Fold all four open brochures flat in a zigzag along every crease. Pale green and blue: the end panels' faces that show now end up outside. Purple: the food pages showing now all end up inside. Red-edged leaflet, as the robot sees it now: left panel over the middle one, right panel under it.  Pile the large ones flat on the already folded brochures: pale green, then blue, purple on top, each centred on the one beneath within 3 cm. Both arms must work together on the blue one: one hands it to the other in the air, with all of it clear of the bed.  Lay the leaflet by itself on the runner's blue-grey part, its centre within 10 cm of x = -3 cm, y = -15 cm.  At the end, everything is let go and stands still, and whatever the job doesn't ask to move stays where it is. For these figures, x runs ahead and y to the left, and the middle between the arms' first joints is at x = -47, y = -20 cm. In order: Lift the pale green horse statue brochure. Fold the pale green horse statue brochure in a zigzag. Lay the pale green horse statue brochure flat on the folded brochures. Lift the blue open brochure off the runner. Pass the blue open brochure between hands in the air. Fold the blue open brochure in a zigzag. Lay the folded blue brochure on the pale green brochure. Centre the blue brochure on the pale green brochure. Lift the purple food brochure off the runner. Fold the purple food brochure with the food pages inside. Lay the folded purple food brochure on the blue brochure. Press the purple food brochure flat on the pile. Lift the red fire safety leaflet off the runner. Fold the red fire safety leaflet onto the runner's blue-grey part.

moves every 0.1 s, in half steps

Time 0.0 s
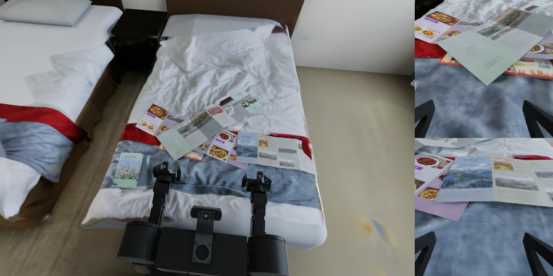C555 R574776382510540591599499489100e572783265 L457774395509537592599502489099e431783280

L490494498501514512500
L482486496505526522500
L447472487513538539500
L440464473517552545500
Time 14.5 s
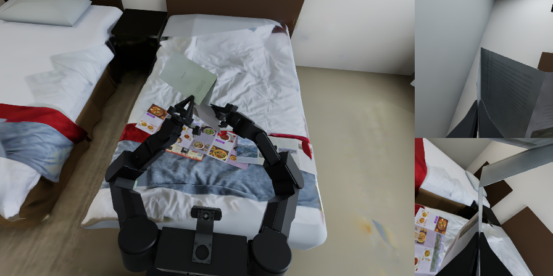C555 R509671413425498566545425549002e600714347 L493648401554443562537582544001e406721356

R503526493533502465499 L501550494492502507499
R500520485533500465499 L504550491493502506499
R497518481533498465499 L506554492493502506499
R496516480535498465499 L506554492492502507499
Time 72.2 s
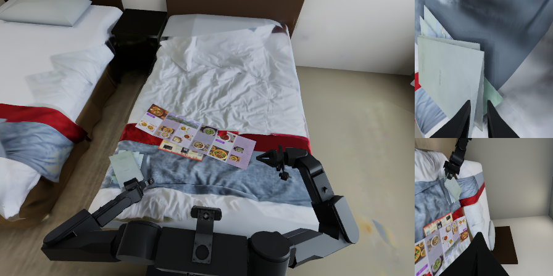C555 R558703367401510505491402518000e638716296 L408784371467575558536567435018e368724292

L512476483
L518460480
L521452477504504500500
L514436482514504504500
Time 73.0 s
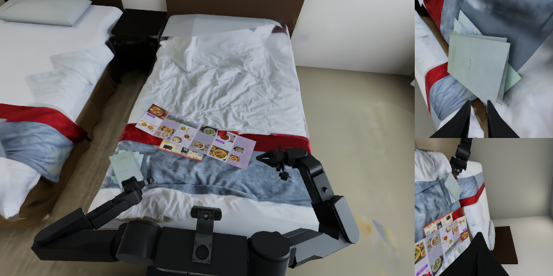C555 R558703367401510505491402518000e638716296 L410769368464567565533574442018e365716292

L505500494
L504498495
L504498495
L504500495
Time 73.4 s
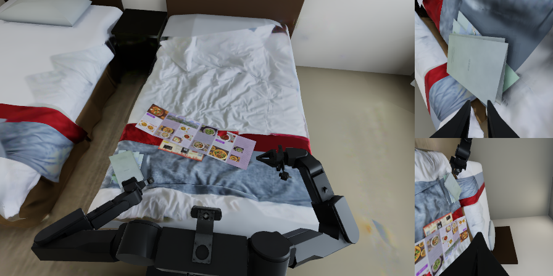C555 R558703367401510505491402518000e638716296 L410769367464567565533574441018e365716292

L502500496
hold
hold
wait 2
L486504527496500498495
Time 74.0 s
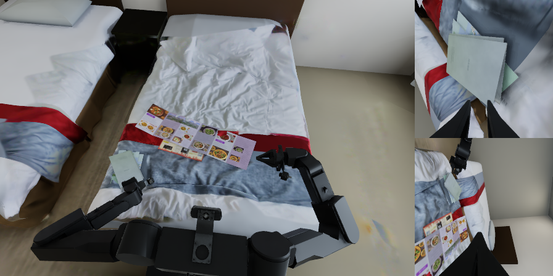C555 R558703367401510505491402518000e638716296 L411769367466569564532573439017e365716292

L471510551493500497495
L449504576498494499500
L456504555499492502500
L461508553497494501495
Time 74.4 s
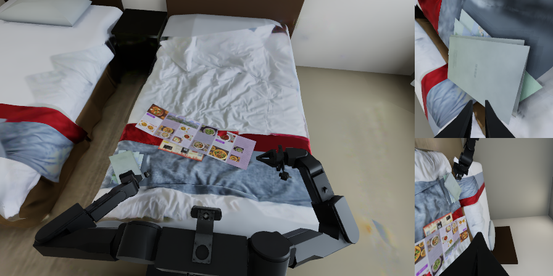C555 R558703367401510505491402518000e638716296 L405770377467571562532571437012e366716295

L464514561493498497495
L451514575495494496500
L461510553497492497500
L465518548495492496500
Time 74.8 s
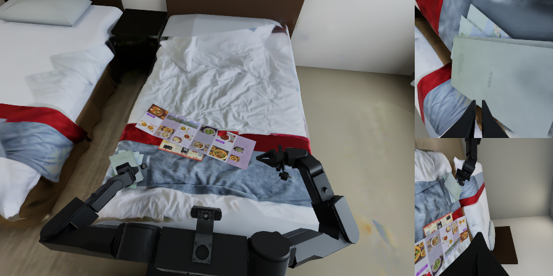C555 R558703367401510505491402518000e638716296 L399772387468574559534568435006e367719298

L468526556493498497500
L460528565494494495500
L467542544497494497493
L479552523498494499493
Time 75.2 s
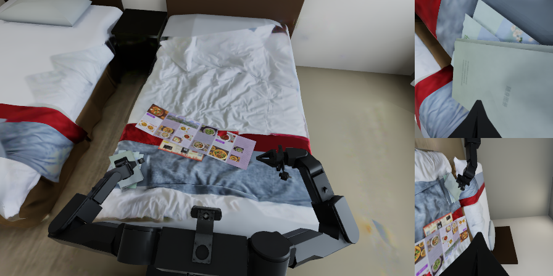C555 R558703367401510505491402518000e638716296 L394778396469576557536565433000e369723303

L492556507
L498536505
L497528503
L497528503
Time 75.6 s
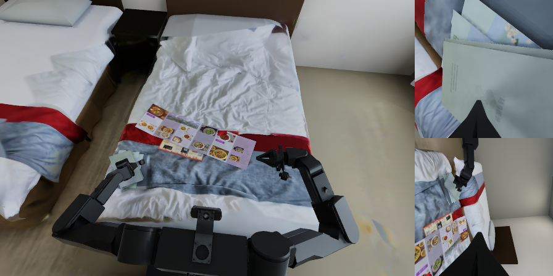C555 R558703367401510505491402518000e638716296 L393783397469576557536565433000e371726304

L499528502
L500528500
L498526499
L499528497
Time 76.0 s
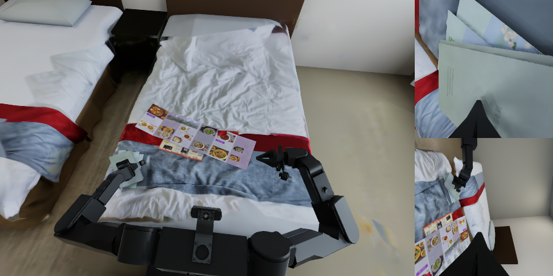C555 R558703367401510505491402518000e638716296 L393785398469576557537565434000e371728304

L502524495
L505520489
L508516488
L512514488
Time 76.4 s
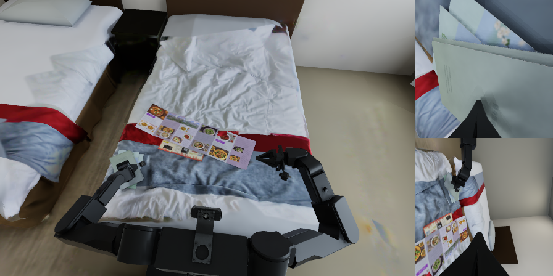C555 R558703367401510505491402518000e638716296 L393787396468576556537565434000e371728304

L512510492
L512508497
L508508497
L508508497
L508508497
L507508499
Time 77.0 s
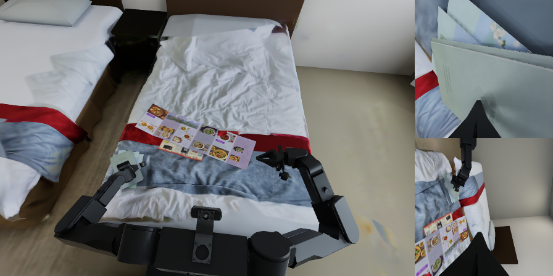C555 R558703367401510505491402518000e638716296 L394787396468576556537565433000e371728304

L507508499
L505506498
L503504499
L503504499
L503504499
L503504499
L503504499
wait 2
L503506499
L505508498
L509508495
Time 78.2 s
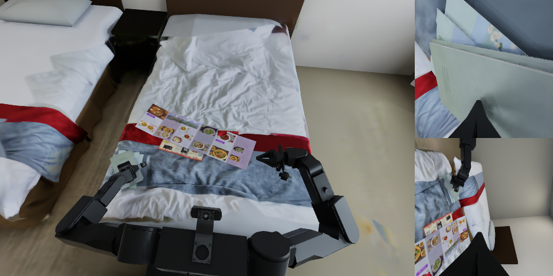C555 R558703367401510505491402518000e638716296 L394788396468576556537565434000e372729304

L510508493
L513508490
L515508487
L512508488
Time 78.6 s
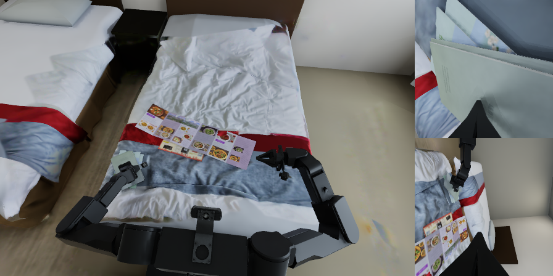C555 R558703367401510505491402518000e638716296 L396788395468576557538565434000e372729304

L507508490
L501508492
L501508492
L501508494
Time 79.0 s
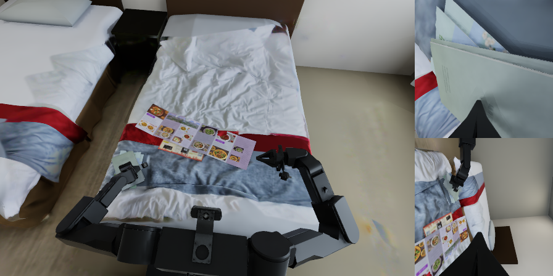C555 R558703367401510505491402518000e638716296 L396788395468576557537565434000e372730304

L499508493
L498508495
L498506495
L500506496
L500506496
L500506496
L500506496
L498506495
L498506495
L498506495
L501506494
L502506490
L505506489
L506506487
L504506486
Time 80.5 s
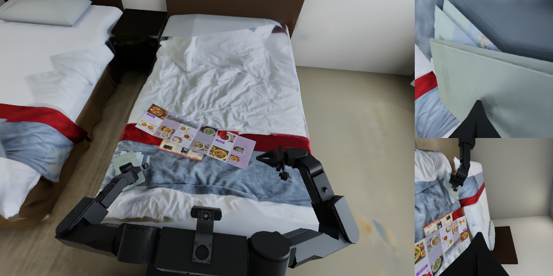C555 R558703367401510505491402518000e638716296 L397788394468576557537565434000e372730303

L504506486
L500506489
L499506493
L496478494
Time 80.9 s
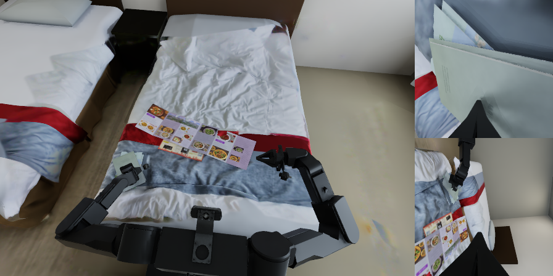C555 R558703367401510505491402518000e638716296 L398788393469576556538565433000e372729302

L496452494
L495426502
L487404514506500501500
L485418524511500500500
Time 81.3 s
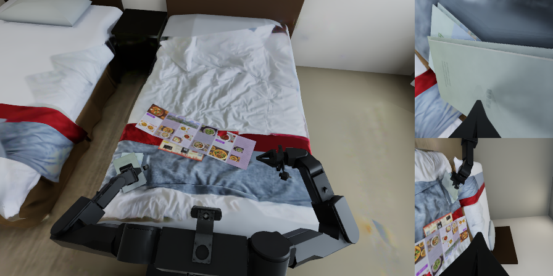C555 R558703367401510505491402518000e638716296 L400783388471581552538559429000e370726302

L484438530514498504500
L489458524510498502500
L491460525510498502500
L489460524510498502500
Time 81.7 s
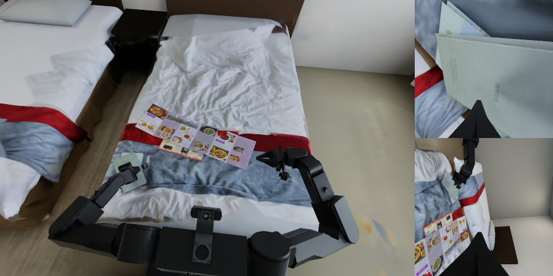C555 R558703367401510505491402518000e638716296 L399780389470580552537560430000e369724302

L491460525511498500500
L493470516508498501500
L493482510
L495488506
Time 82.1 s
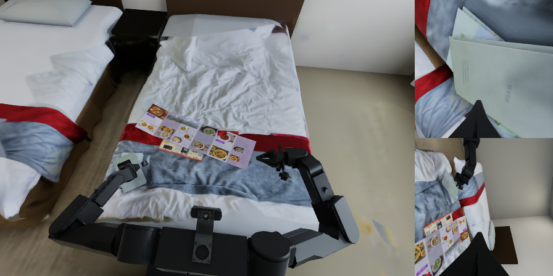C555 R558703367401510505491402518000e638716296 L399777391470578555537563432000e369724302

L496492505
L497496503
hold
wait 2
L523490512502506505514
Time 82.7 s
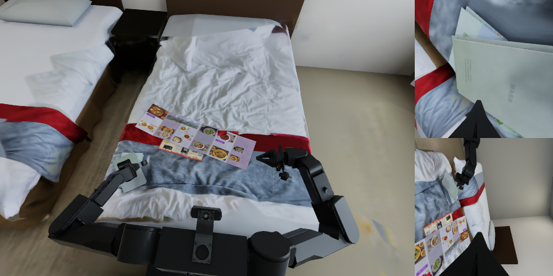C555 R558703367401510505491402518000e638716296 L398776392468577556536564432001e370724304

L547482523503512512508
L593476546503520519512
L623480557498524525506
L634474573499522528515
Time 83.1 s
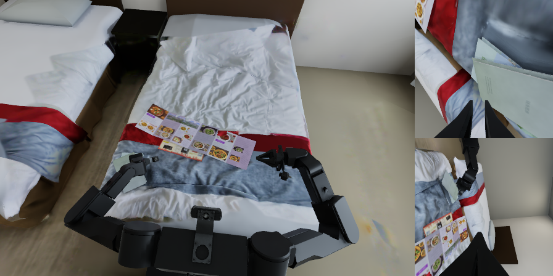C555 R558703367401510505491402518000e638716296 L413768402460568561514570431016e378731316

L619470577498518534511
L616478569495518531515
L619480562496520529510e585500608
L629486540500526520512e576498584
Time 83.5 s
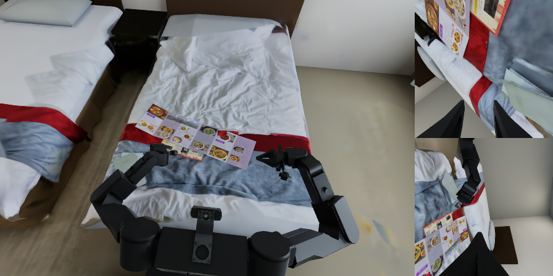C555 R558703367401510505491402518000e638716296 L436760415454558567489571431034e394735338

L637492526506532511508
L652510498508538497508
L669518479510546487500
L678524459511552476500
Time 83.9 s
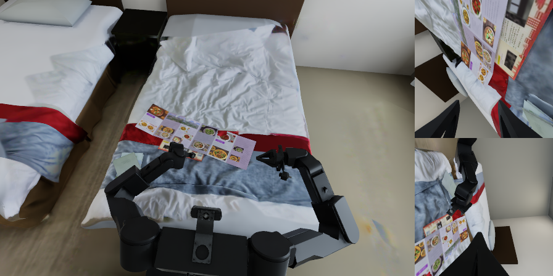C555 R558703367401510505491402518000e638716296 L464759417476551582475579444043e405738346

L683536444508556468500
L678550435500554470500
L675556436495552472500
L656554465496542479500
